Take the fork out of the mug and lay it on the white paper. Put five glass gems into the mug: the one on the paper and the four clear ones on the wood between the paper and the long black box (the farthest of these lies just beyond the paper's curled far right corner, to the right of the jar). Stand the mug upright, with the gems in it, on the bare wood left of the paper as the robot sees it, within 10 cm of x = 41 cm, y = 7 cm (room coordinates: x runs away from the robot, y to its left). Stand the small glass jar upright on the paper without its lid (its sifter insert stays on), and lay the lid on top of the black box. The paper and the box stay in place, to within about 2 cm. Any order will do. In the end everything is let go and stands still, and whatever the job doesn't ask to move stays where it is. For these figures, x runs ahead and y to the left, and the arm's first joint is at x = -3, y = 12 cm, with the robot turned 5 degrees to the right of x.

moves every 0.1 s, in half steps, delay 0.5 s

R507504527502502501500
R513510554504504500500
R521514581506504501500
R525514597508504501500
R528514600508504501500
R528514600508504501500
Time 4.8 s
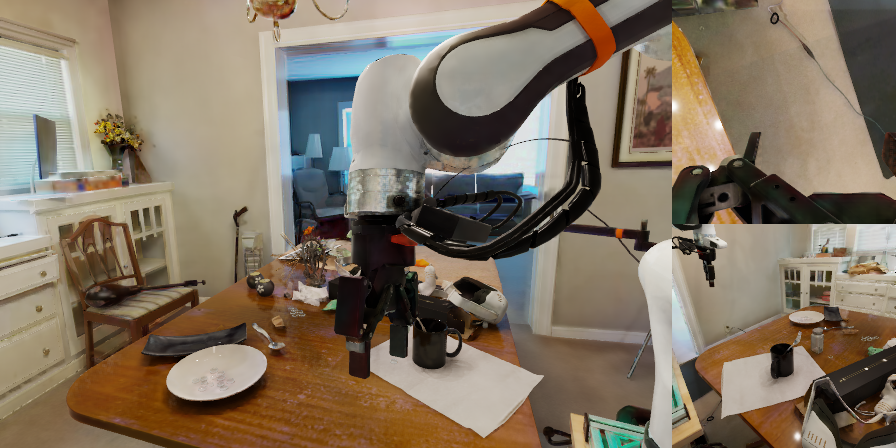C511 R513566349495597476443478421087e630466345

R528514598510504502500
R528514598510504502500
R529514596510504502500
R529514596510504502500
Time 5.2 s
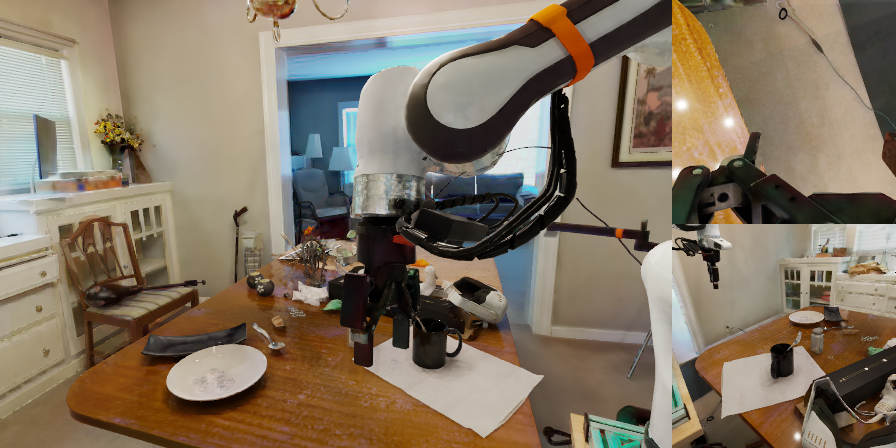C511 R515569361495597478440480423087e629466345

R528514598509504500500
R527514597509504500500
R526516599509504500500
R524518598509502500500
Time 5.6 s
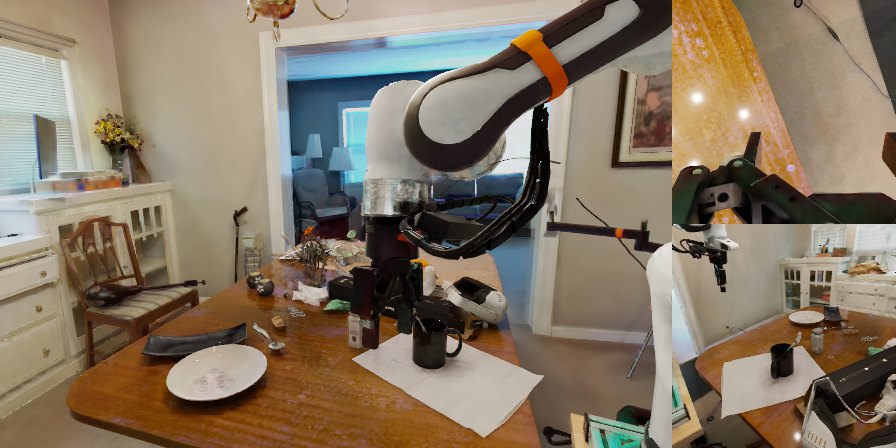C511 R519571375494598482437482424087e629466345

R524518598509502500500
R524516598509502500500
R523516600509504500500
R522514602509504500500
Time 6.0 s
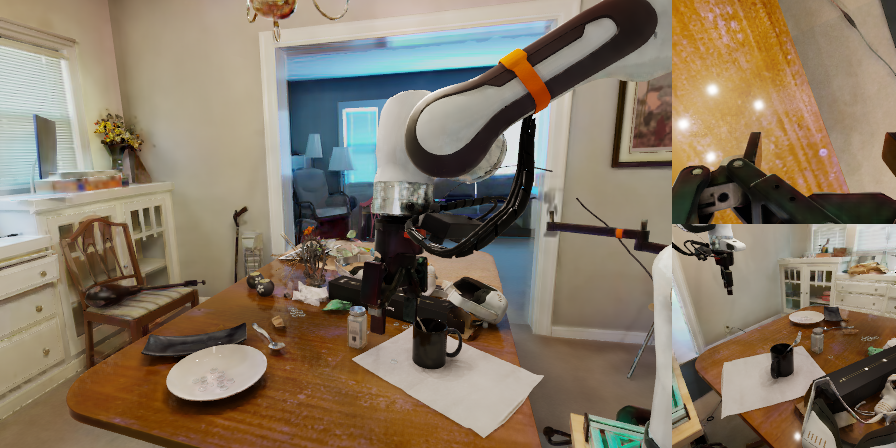C511 R523573389493599486435485426087e628466346

R522512604509504500500
R522512604507502499500
R521512606507502499500
R521514606508502497500
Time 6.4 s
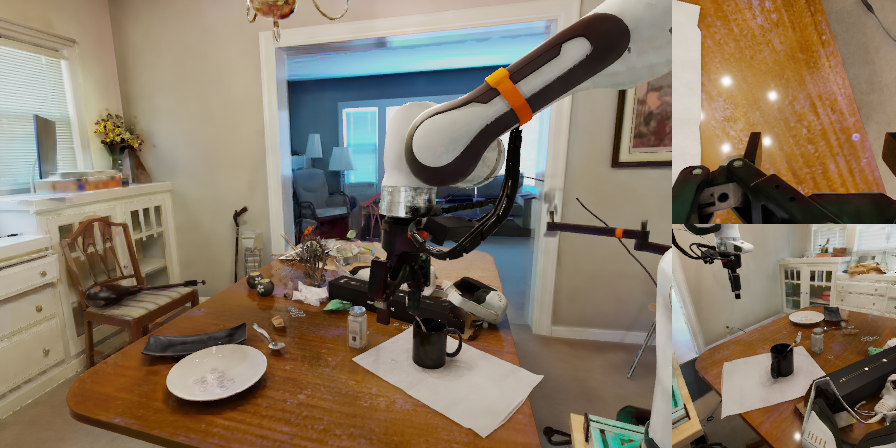C511 R527576400493599489433487427087e626466347

R519514605510502498500
R519514605510502498500
R521514606508504497500
R522514608508504497500
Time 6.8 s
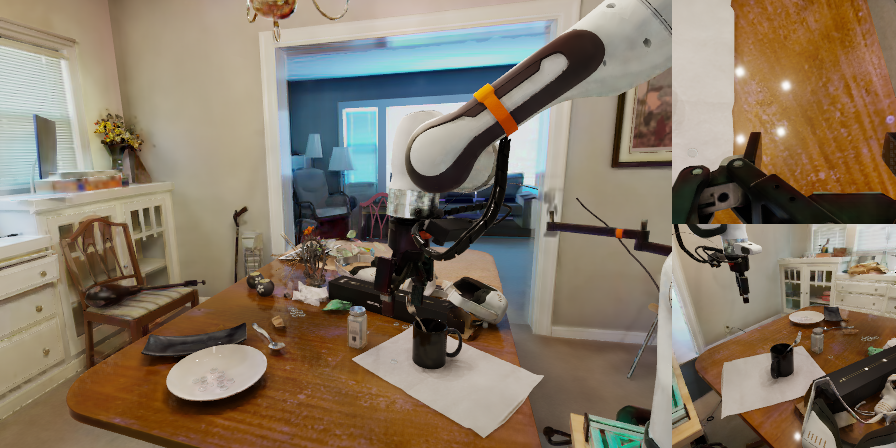C511 R531578416492599493430489429087e622465350

R522514608508504497500
R522514608508502497500
R522514608508502497500
R522514608510502498500
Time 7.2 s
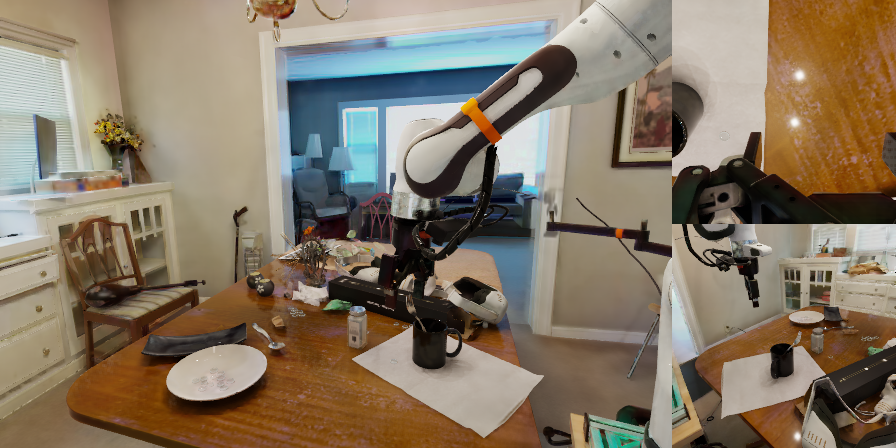C511 R534580427492600497428492431087e618465354

R522516608510502498500
R524516609508502497500
R524516609508502497500
R520514603508502497500
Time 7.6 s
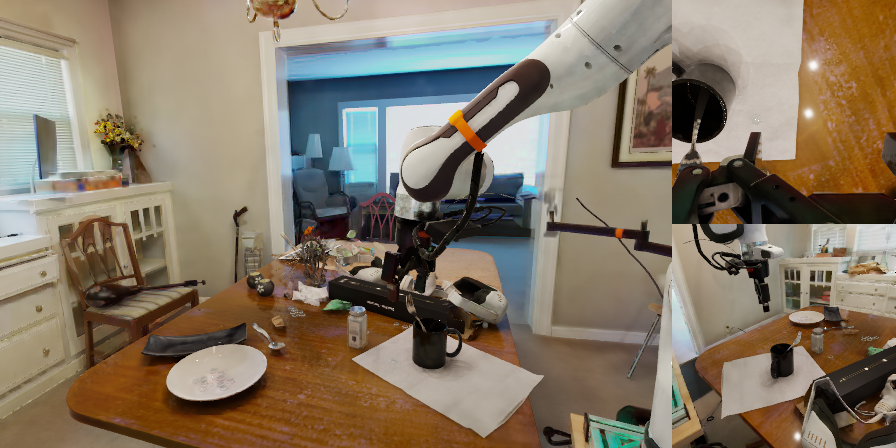C511 R538583441492600500426494433087e612465359

R513510583505502498500
R508508569505502498500
R506506560
R506504555
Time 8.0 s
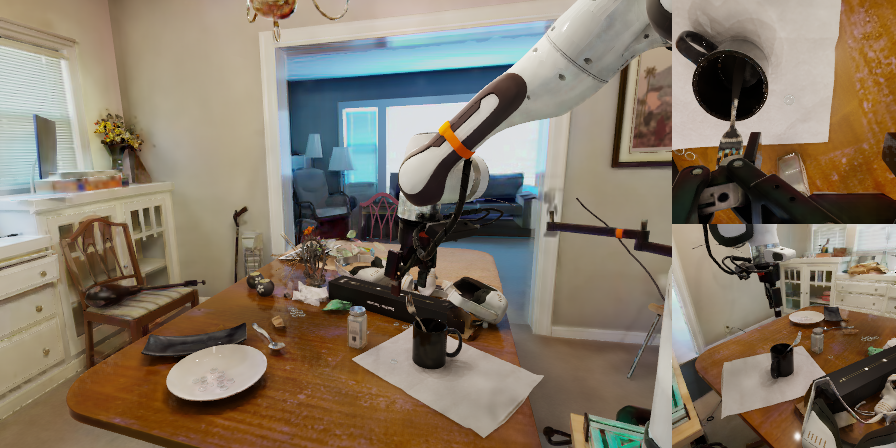C511 R542585457492600505424497435087e607466365

R506504551504500502500
R505502544
R503502537
R503500532
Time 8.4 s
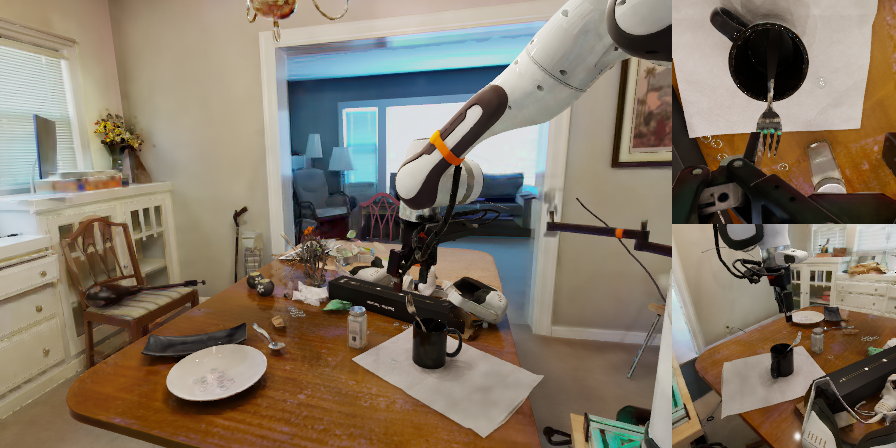C511 R544587466494600507423500437087e603467370

R503500532
R502500534
R502500534
R501500527
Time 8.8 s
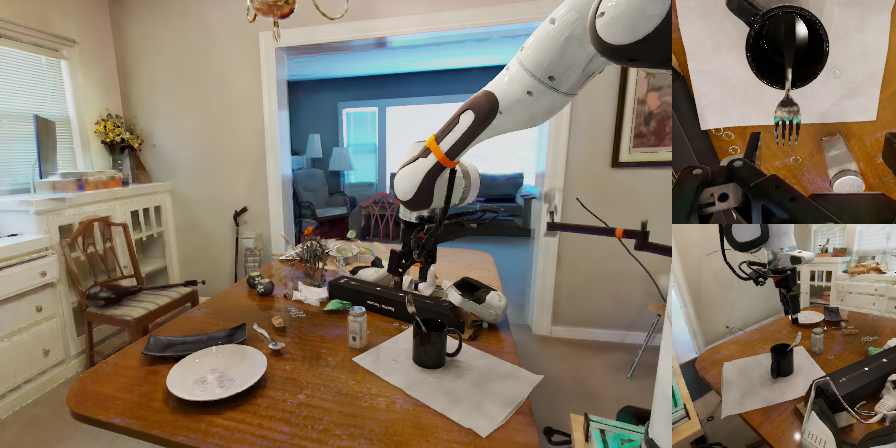C511 R546588471494599509422501437087e600468373

R501498522
R499498517
R500496515
R499496513
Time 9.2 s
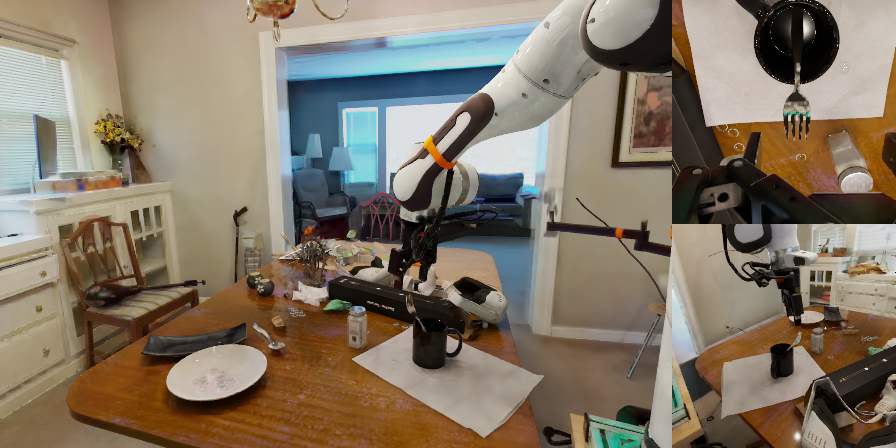C511 R546589474494599509422501437087e599468374

R499496513
R500496511
R501498507
hold
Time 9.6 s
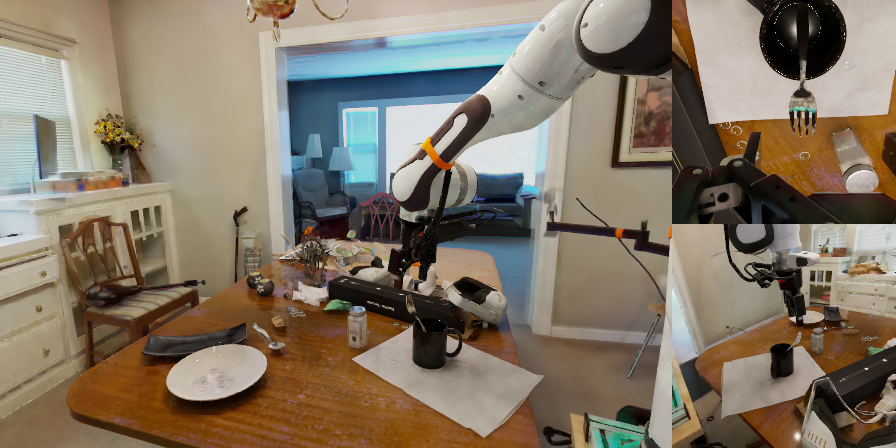C511 R546589475494599509422501437087e598469375

hold
hold
hold
hold
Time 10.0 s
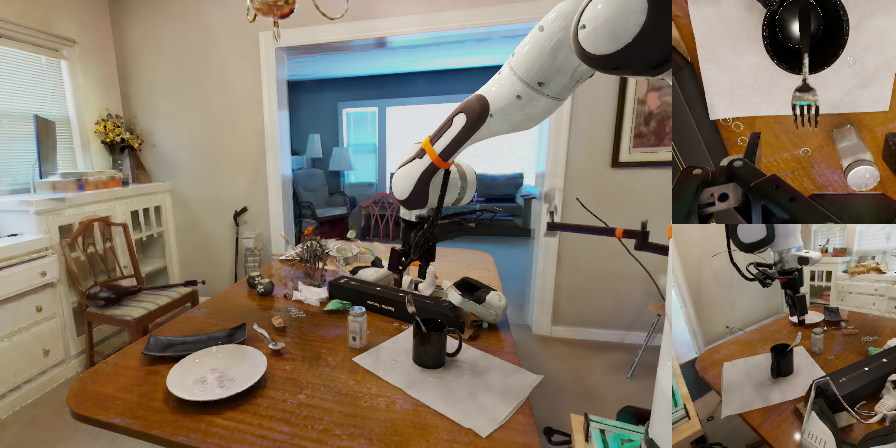C511 R546588477493599509422500437087e598469376

R504524495500500500491
R509542495500498500491
R509548495500498500493
R508552497501500498480
R504548500503500499480
R502542501502500501482
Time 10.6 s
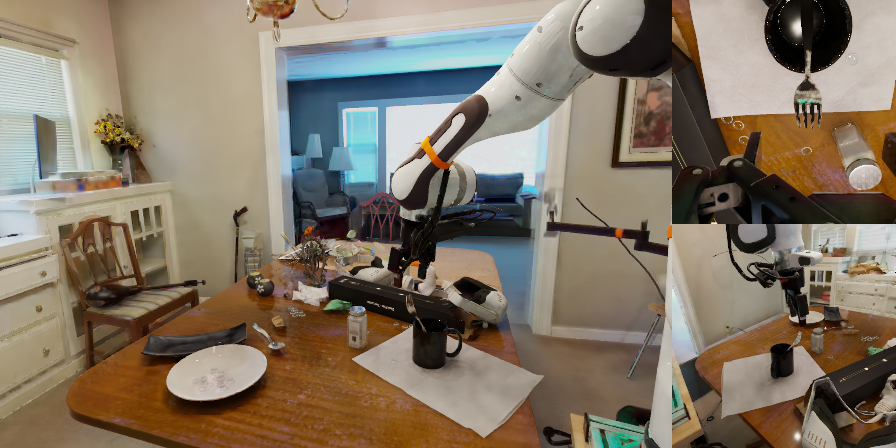C511 R546589477493599509423500437087e598469376

R500534500504500502492
R501526498
R501522498504500502489
R499522497504500502489
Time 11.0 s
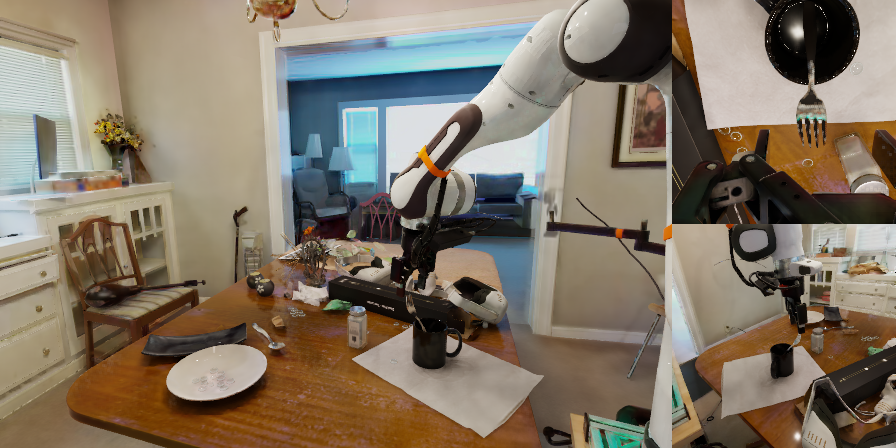C511 R547595477494600508423500436072e596470379

R497522497504500502491
R497522497
R497518497
R498512495
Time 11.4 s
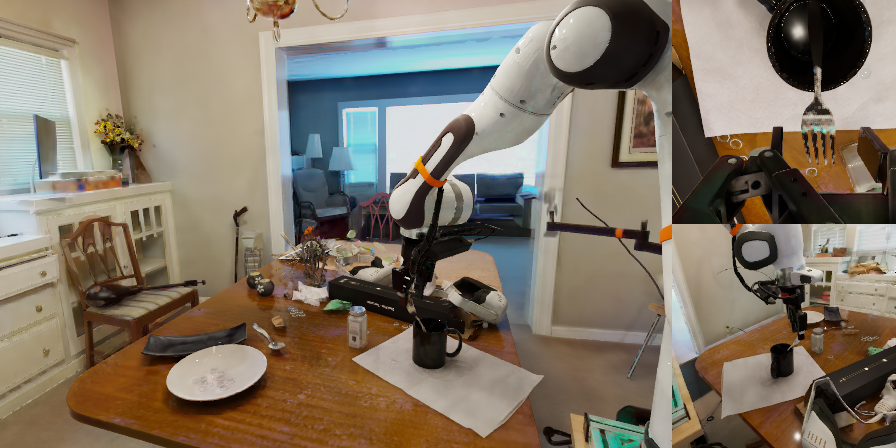C511 R548600477494600508423500436057e593472381

R498506495
R496504494
R496502494
R496502494
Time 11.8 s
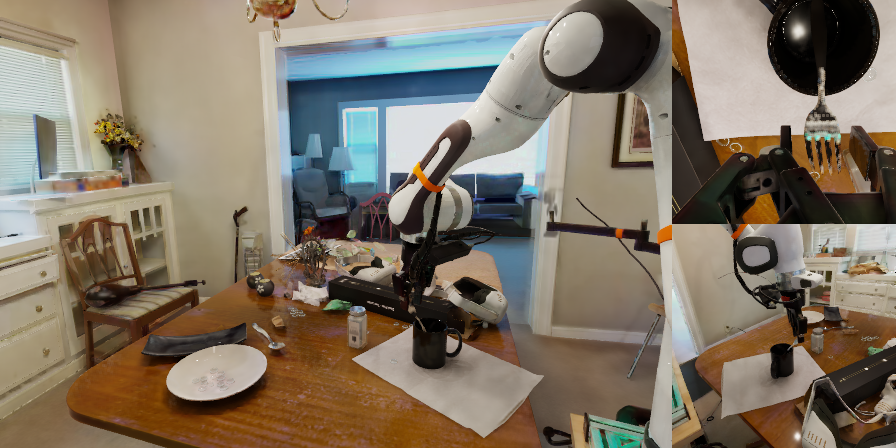C511 R548602478494600508423501437047e592473382

R499502493
R501500494
R502498496
R502496496
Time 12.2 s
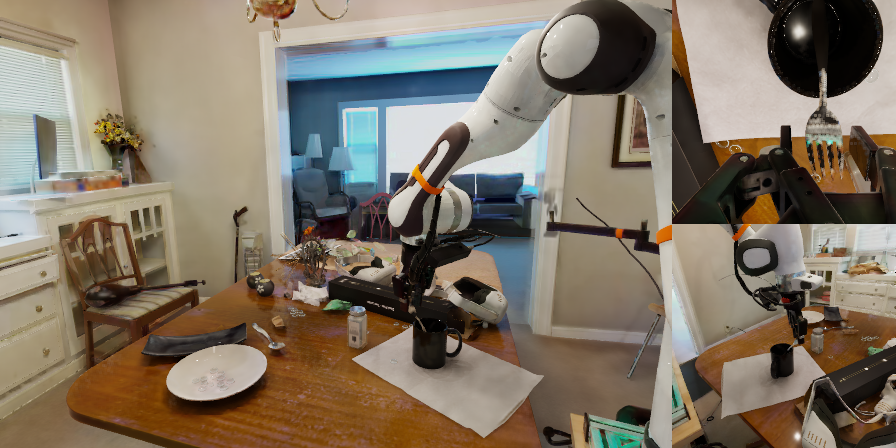C511 R548603478494599508423501437047e591473383

R501494498
R501494498
R499494497
R499496497
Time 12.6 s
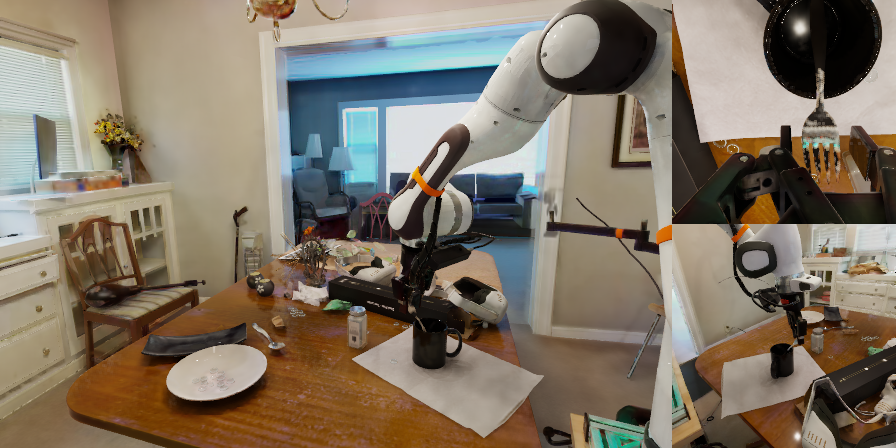C511 R547604477494599509423501436047e591473383

hold
hold
R501502498498500499460
R501502498498500499460
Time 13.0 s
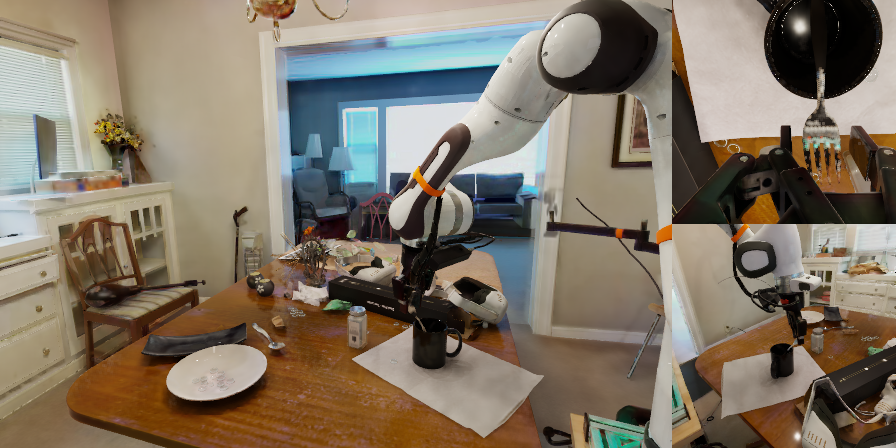C511 R547604477493599510423501436047e592473382

R501502498498500499460
R500502500498500499465
R500500500498500499473
R500500500498500499473
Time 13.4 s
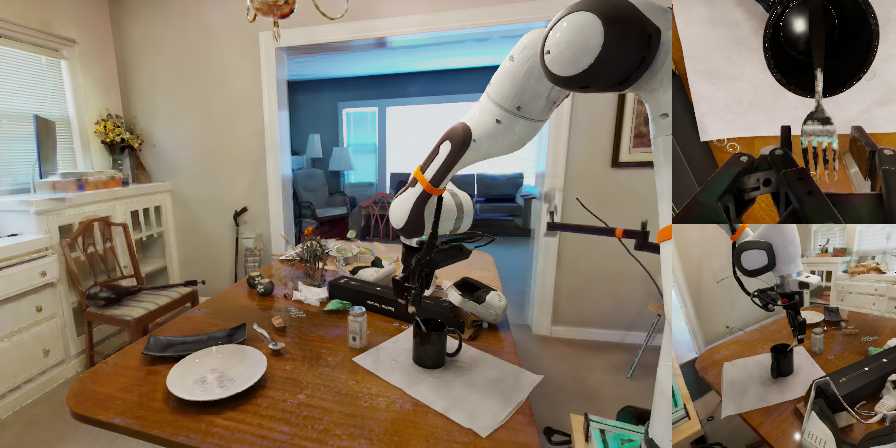C511 R547603477493599510423501436044e592473382

R500500500498500499473
hold
hold
hold
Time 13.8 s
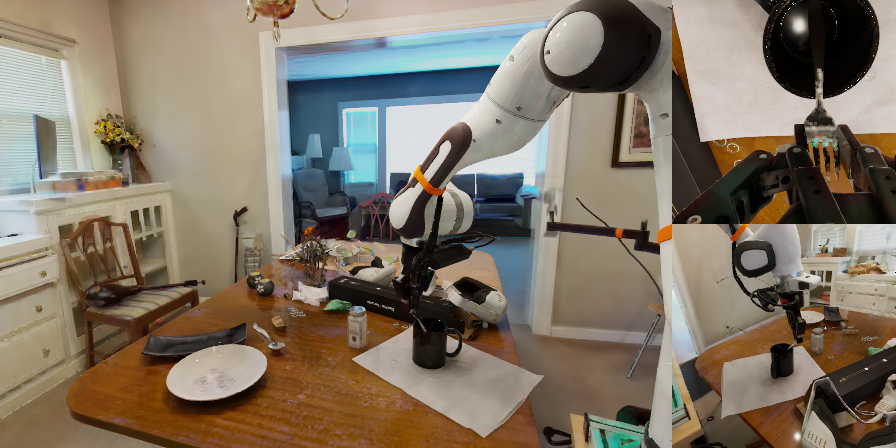C511 R547603477493599510423501436027e592473382

R500498504
R492474512492500494490
R487450520482500486490
R480426530477500479490
R479416541473502473490
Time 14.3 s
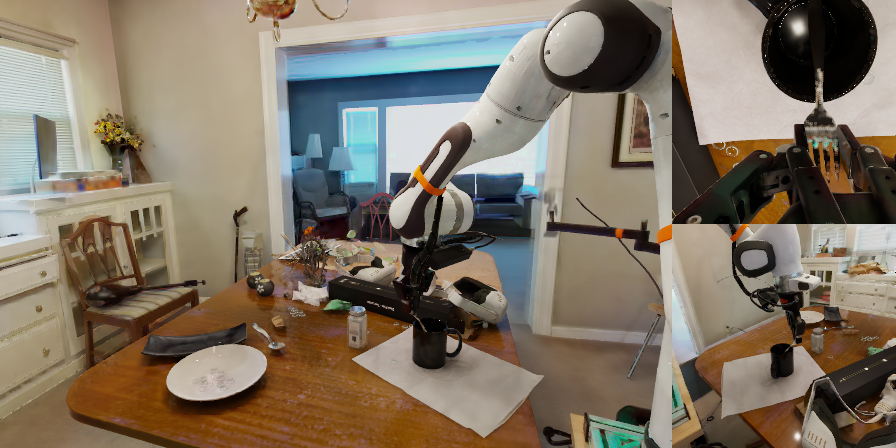C511 R547604476494599509423501436027e592473382

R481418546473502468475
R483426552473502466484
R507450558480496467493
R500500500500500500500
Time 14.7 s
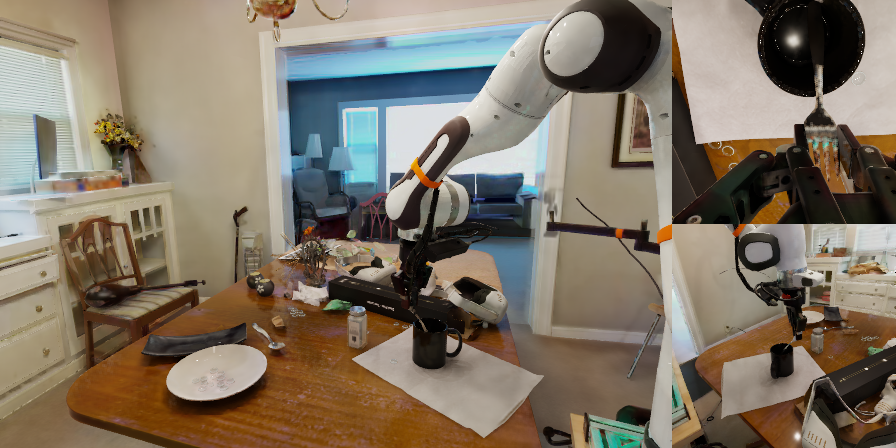C511 R545597476497600500424498435025e591473383

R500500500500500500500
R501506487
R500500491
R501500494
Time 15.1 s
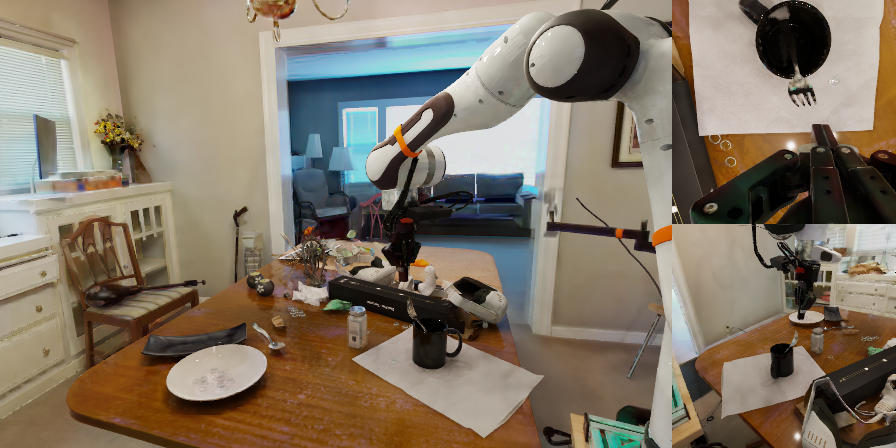C511 R543583478506599486424496435000e589475385

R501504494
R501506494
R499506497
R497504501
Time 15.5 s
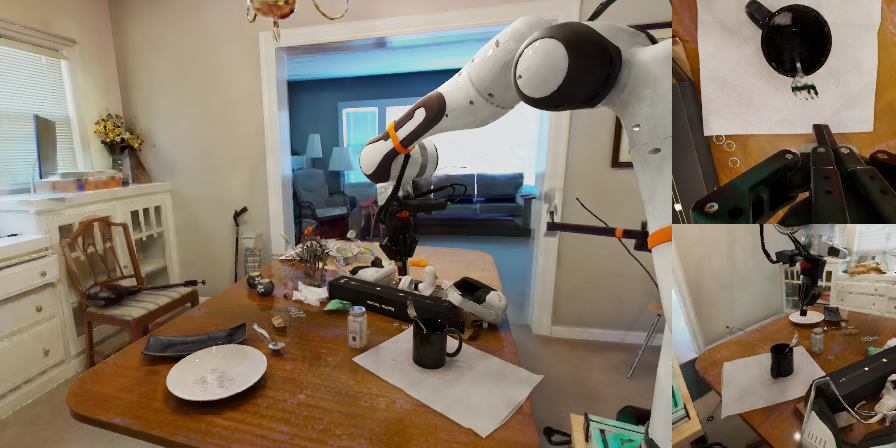C511 R543581480509598484424496435000e587477388

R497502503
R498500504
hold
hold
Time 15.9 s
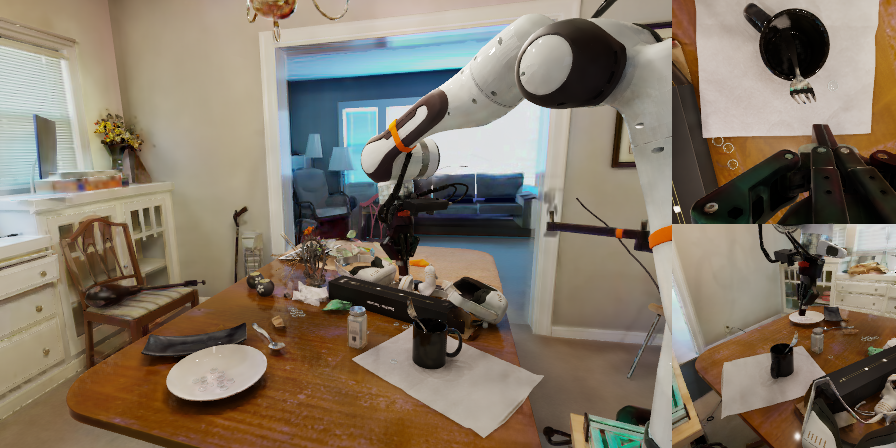C511 R543582478508598483425495435000e588476387

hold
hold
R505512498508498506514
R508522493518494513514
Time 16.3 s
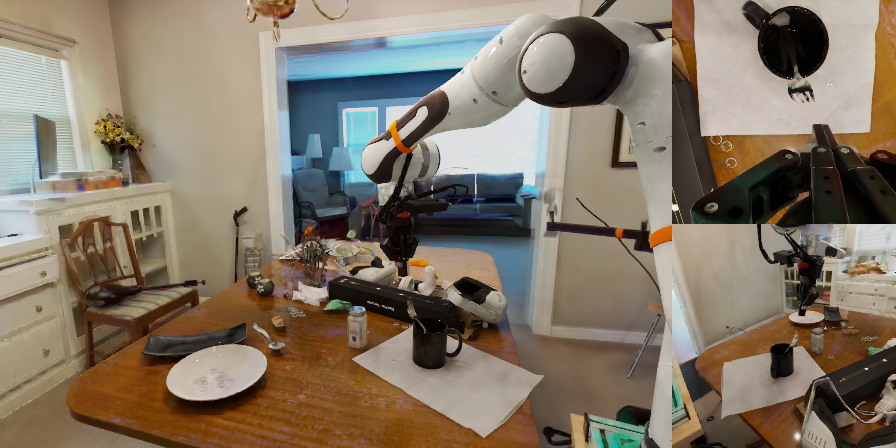C511 R542582479508598484425496434000e588476387

R514534484526490520530
R519538471531486525521
R521538463533484528536
R520536461533484528530
R520542461527486523526
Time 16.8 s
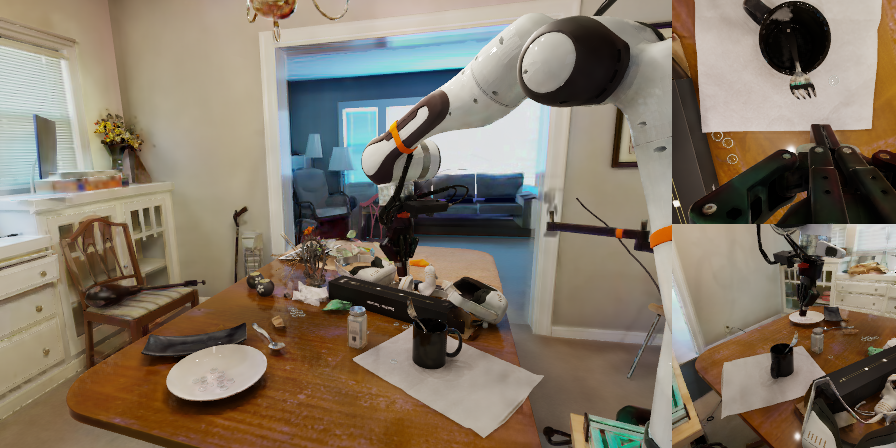C511 R542583480505599489425497434011e589475385

R519546462520490518518
R512534473510494511509
R506532481506496505500
R500528489
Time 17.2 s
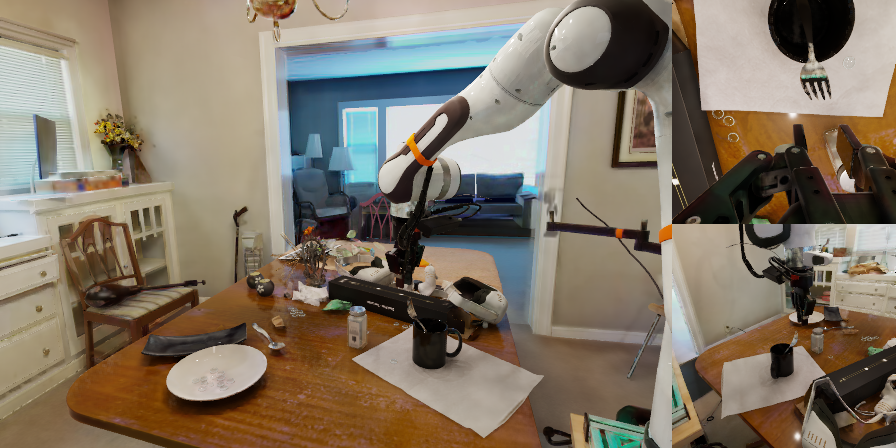C511 R544589479495600504430499429033e594471380

R497526492
R498526495
R496524498
R494526504500498500492
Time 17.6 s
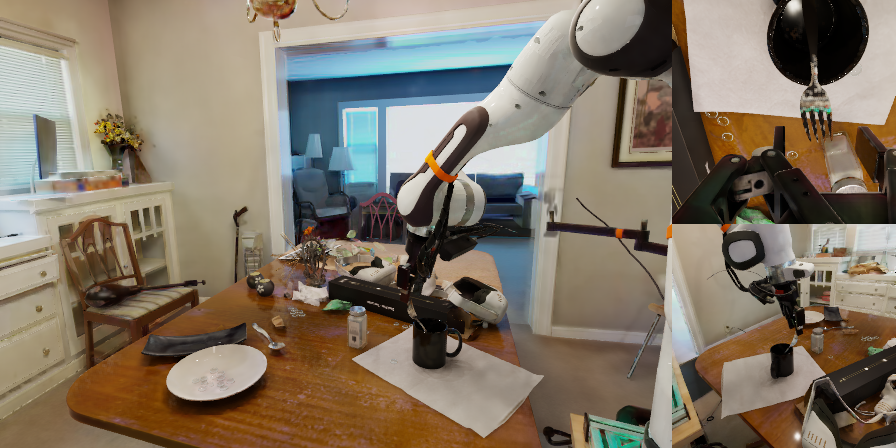C511 R547597474486598514432501426055e598469376

R493526506500498500492
R492528507500498500494
R492530507
R494524508
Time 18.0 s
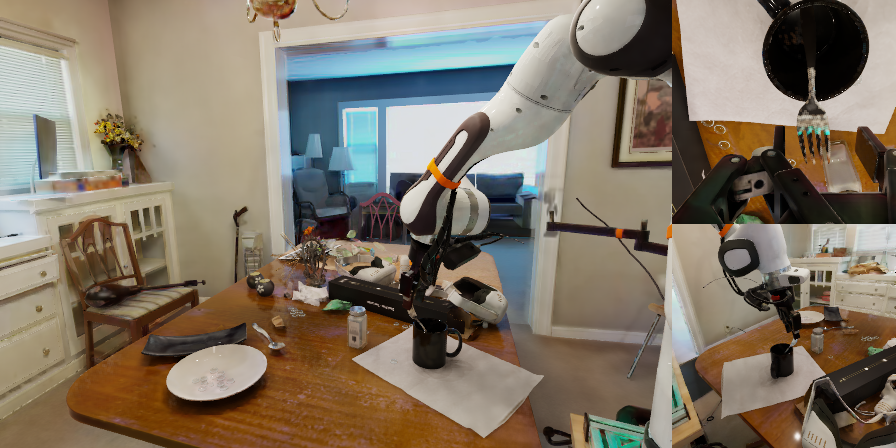C511 R548600473485598515433501426055e598469376

R494518508
R494512508
R494508508
R492508507
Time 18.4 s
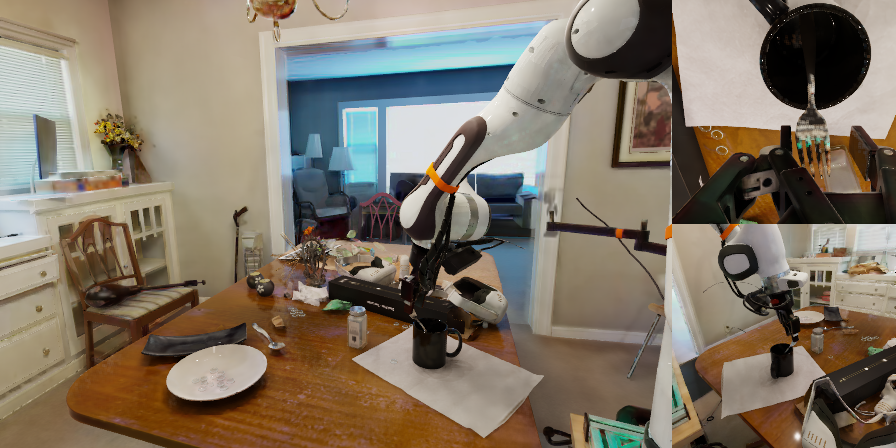C511 R548602472485598515433501426047e597470377

R494506508
R496506509
R498502510
R499500508
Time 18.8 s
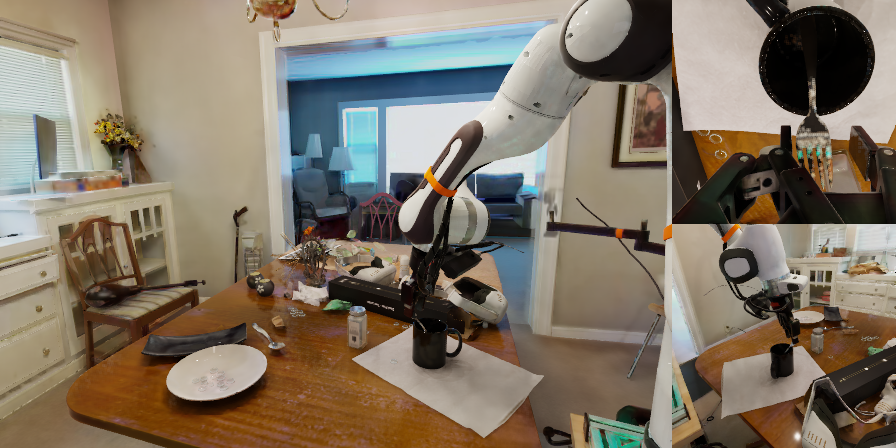C511 R548604472485598515433501426047e596470378

R499500506
hold
hold
hold
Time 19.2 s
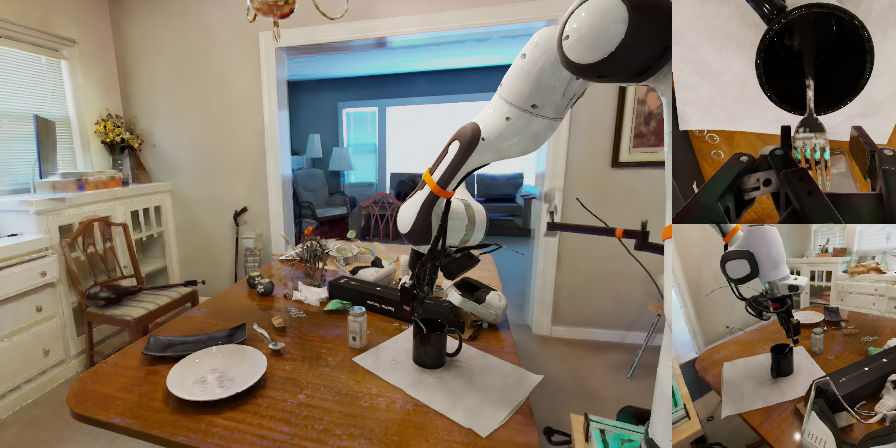C511 R547605473485598515433501425047e595471379

hold
hold
hold
hold
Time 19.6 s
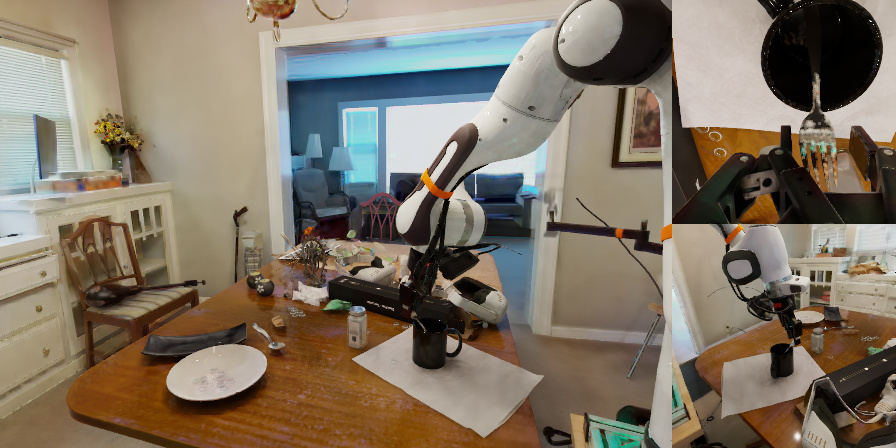C511 R547605474485598515433501425047e594471379

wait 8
R501498498498500499460
R501498498500500500460
R500496500500500500460
R500496500500500500465
R500496500500500500473
R500496500500500500473
R500496500500500500473
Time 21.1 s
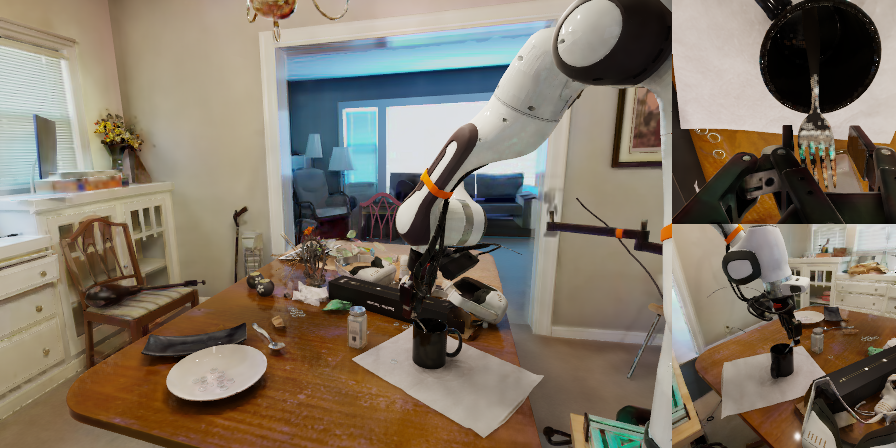C511 R547605473485598515433501425040e594471379

hold
hold
hold
hold
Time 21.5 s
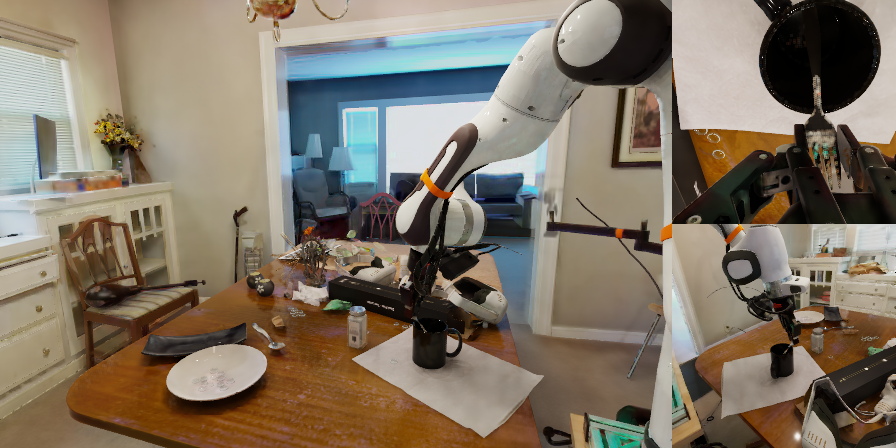C511 R547605473485598515433501425027e594471379

R492480507493500492490
R485460515484500482490
R477436527476502474490
R470424533474502469490
R465424539474504464490
R463432543475504463490
R465442544477502463490
R469448545479500464490
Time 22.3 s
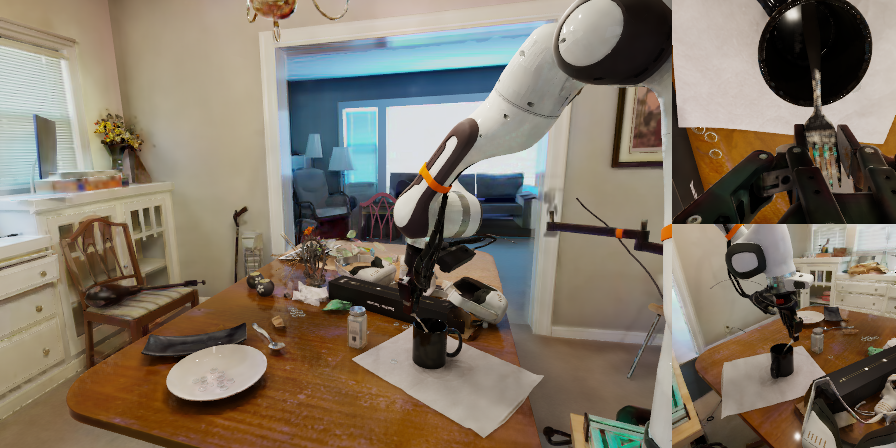C511 R546600474490599507435499424027e594471380

R495460550482498466490
R518470554485496469490
R541498560489494471490
R557518565488492473490
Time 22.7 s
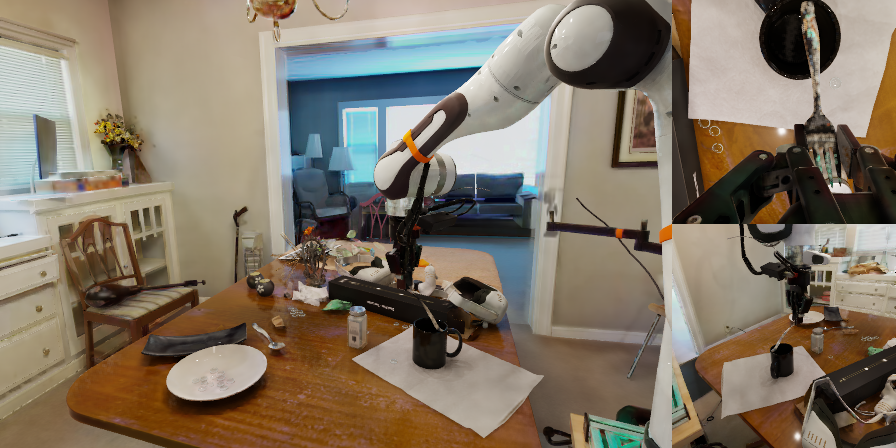C511 R542584476505600492435497424027e591473382

R551552558487490475490
R539578550485488474490
R521600540486486476490
R509610533486486476490
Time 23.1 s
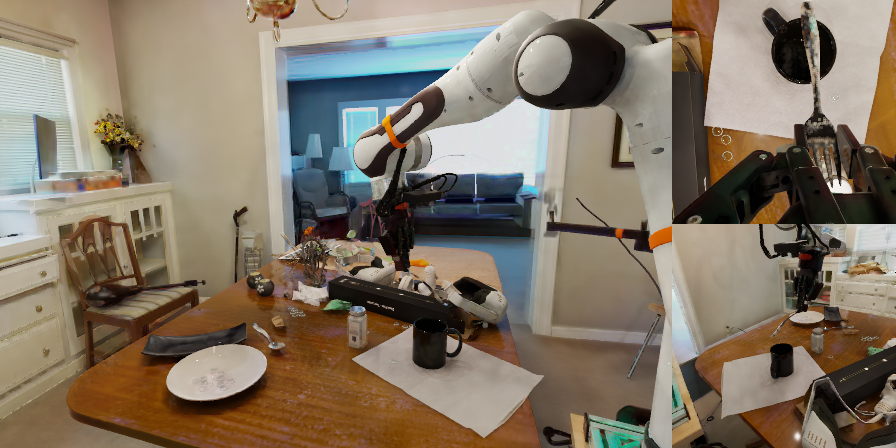C511 R544576480519597483436499423027e585478389

R503612528488486477490
R501610527488486477490
R502606525488486477490
R500606524487488479490
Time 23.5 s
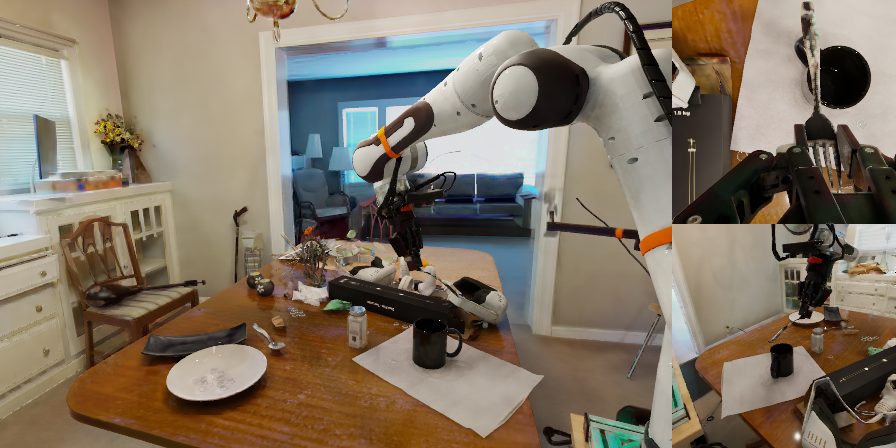C511 R553582485530592477439500421027e581485396

R500606524487488479490
R500608524487488479490
R500610524487486479490
R498606523488486482490
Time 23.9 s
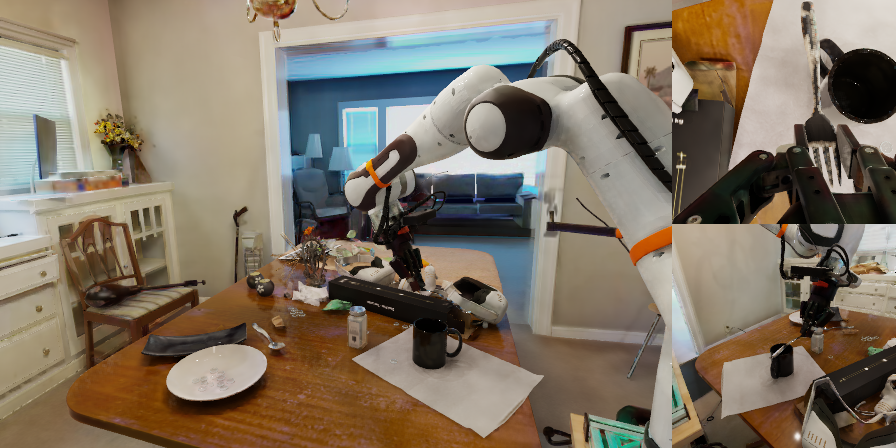C511 R555595486539588473443500418027e575493402

R495586522491490485490
R492576518495492491490
R488566517498494495490
R489558515
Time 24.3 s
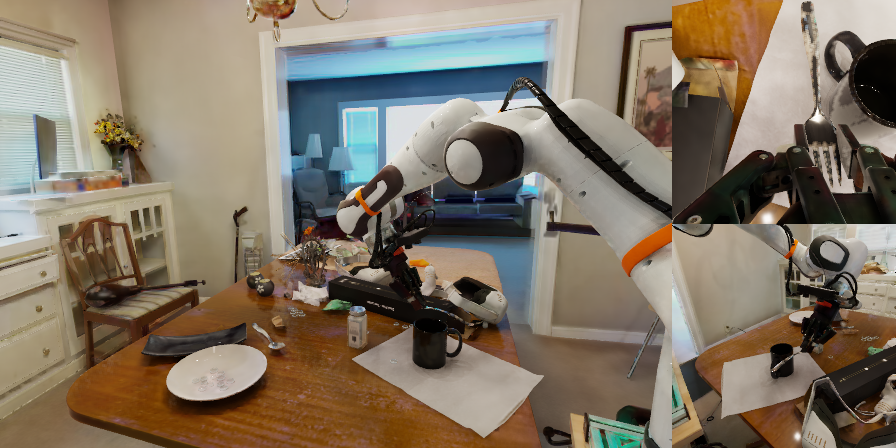C511 R557608486549581469446500416027e569504408

R489554510
R490548509
R490546509
R490544509
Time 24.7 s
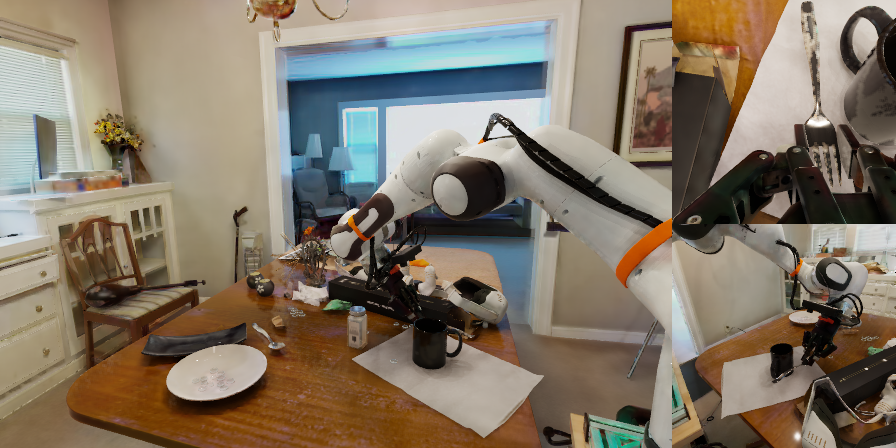C511 R557620488556576467449500414027e566516412

R490546509
R490546509
R490546509
R489542510
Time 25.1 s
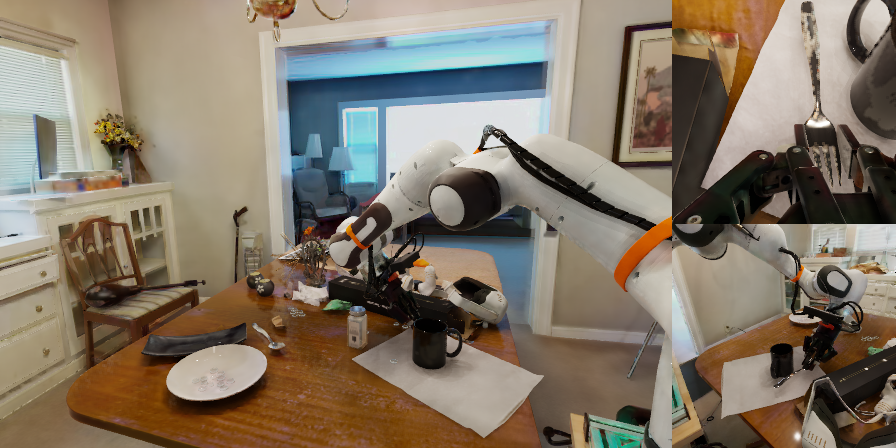C511 R557623488557575467450500413027e565519414

R489538510
R489534510
R489532510
R487532510
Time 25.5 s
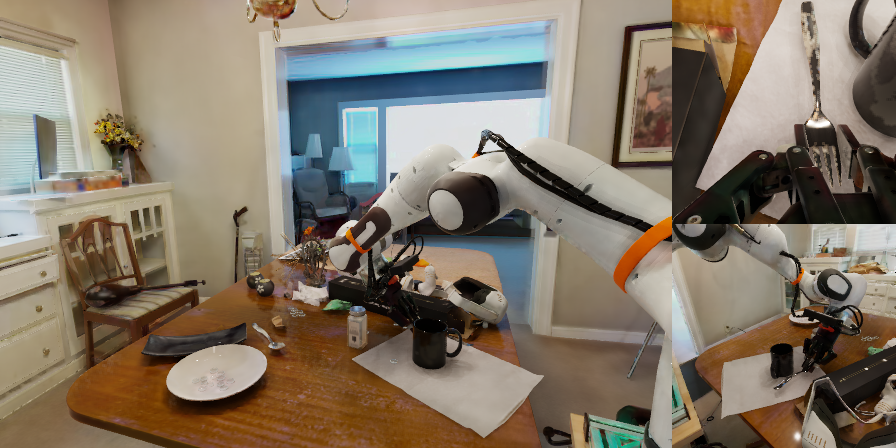C511 R557626488557575466450499413027e565521414

R487532510
R490528509
R495520506
R498510505
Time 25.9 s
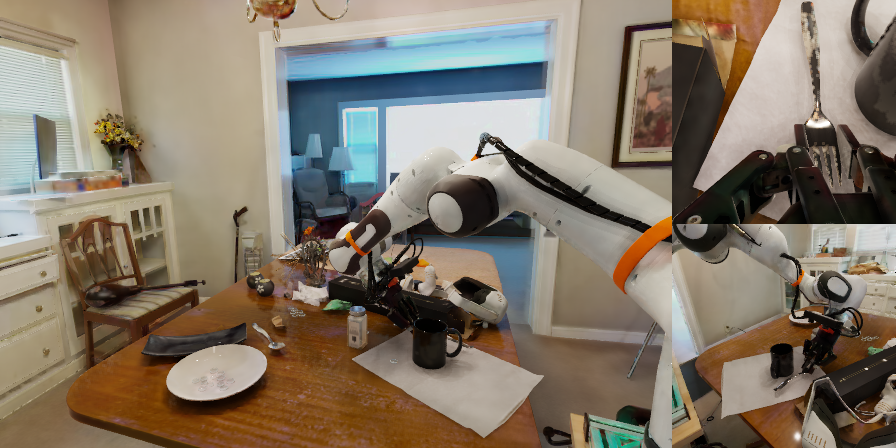C511 R557627488557575466450499413027e565522415

R500502504
R499498502
R500496500
hold
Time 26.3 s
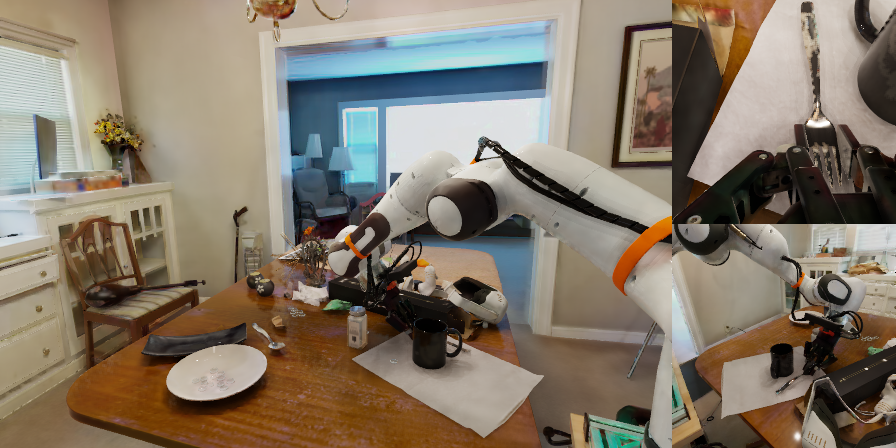C511 R556630488557575467451499413027e565524415

hold
hold
hold
hold
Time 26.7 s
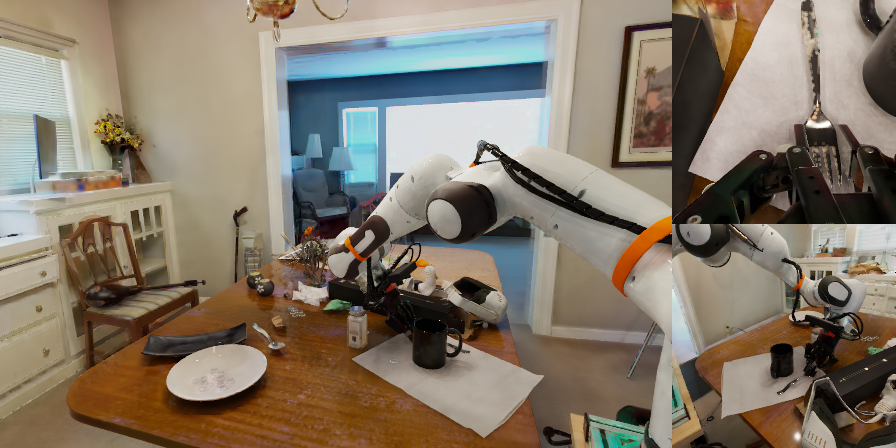C511 R556631489557576468451500413027e565525415

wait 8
R501498498500500500514
R501498498500500500513
R501498498500500500513
R501500498500500500506
hold
hold
hold
